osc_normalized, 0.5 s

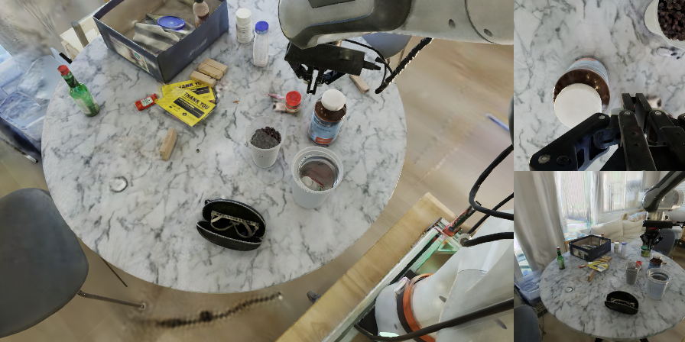R 488 -160 203, -4 7 -100, 83 56 1, 10. Camera 163 288 844, 34 -29 -89, -65 -76 0

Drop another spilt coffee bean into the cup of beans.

[0.087, 0.305, -0.105, 0.006, 0.011, -0.078, 1.00]
